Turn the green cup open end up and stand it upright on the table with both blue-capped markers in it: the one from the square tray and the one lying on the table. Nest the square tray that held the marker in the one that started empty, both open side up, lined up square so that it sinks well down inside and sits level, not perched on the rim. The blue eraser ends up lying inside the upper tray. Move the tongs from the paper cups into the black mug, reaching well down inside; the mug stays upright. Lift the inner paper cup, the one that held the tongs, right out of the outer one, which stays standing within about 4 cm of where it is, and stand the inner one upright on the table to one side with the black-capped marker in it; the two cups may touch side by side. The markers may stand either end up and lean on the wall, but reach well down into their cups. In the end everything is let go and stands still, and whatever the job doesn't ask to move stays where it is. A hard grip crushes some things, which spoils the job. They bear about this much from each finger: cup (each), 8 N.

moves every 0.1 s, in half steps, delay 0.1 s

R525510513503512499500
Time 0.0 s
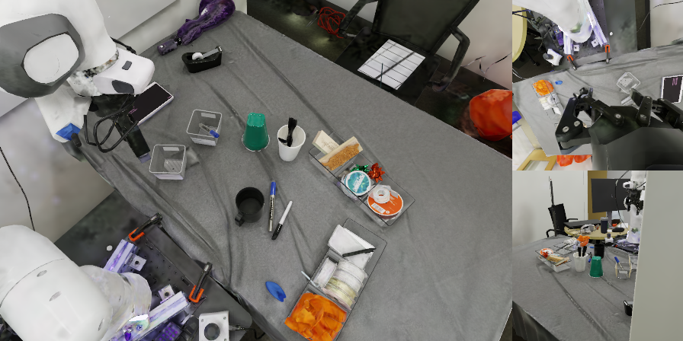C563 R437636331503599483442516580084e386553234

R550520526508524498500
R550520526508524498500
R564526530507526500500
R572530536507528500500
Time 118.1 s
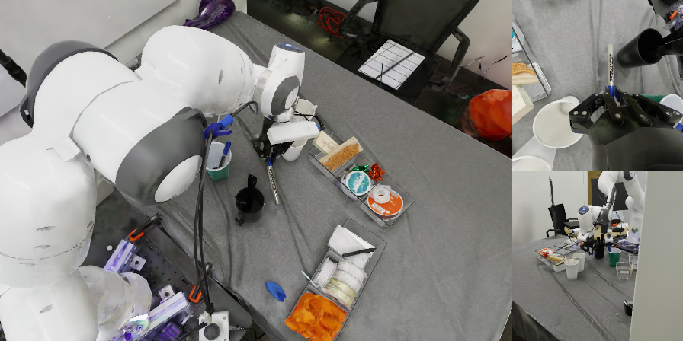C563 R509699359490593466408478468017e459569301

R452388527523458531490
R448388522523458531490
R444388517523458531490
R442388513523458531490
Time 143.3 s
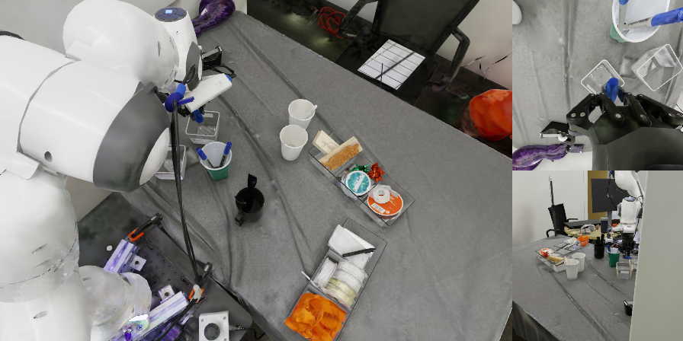C563 R453692396500600500423500436030e450560298

R507514511
R506510509501502498490
R506508509
R507508507
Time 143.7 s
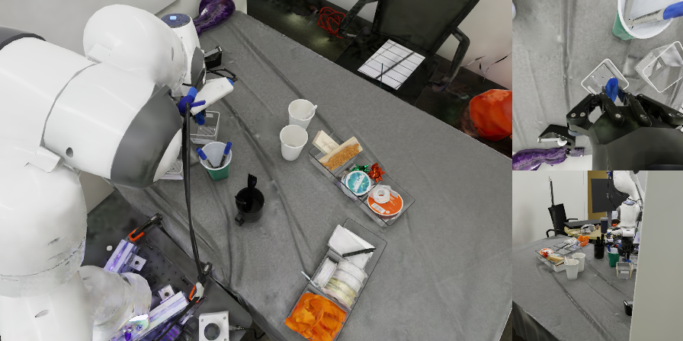C563 R453696398499600500422499437030e452563300

R507508507
R506502506
R506496506
R504492505
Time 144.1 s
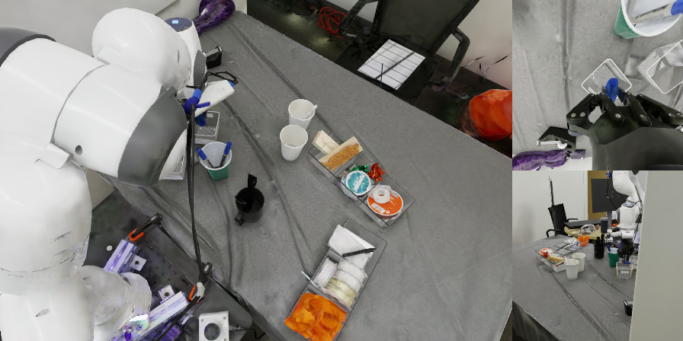C563 R454698398499600500422499437030e453565301

R505490503
R505488503
R506488501
R504490500
R504490498
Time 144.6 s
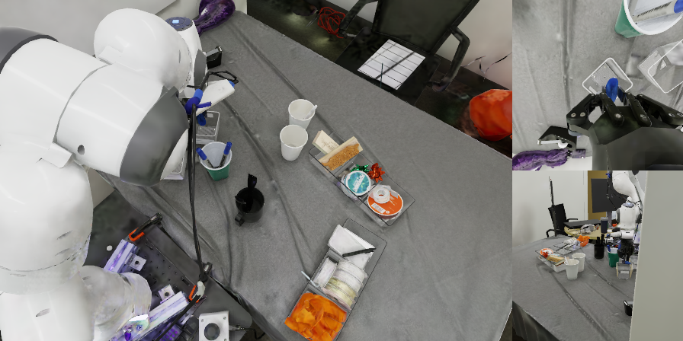C563 R454698399499600501422500437030e454565302

R503492495
R503492495
R503494495
R501496494
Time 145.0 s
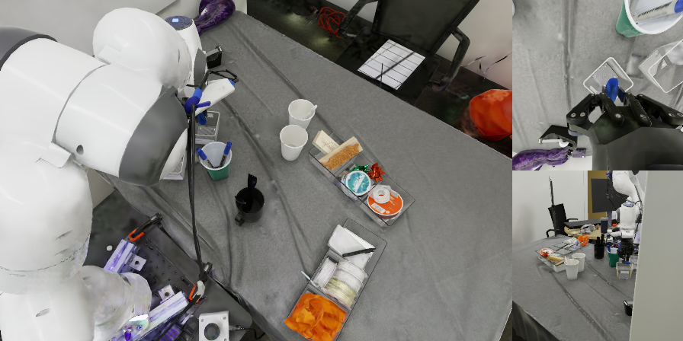C563 R454698399500600501422500437030e453565302

R500498493
R500500493
R498500492
R498502492
